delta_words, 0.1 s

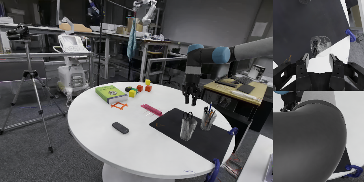R 338 327 723, 8 97 -22, 32 -23 -92, 45. Camera 548, 4 38 92, 99 -11 0

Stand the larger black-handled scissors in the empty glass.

R right 1 up 3 away 2 tipaway 0 open 1
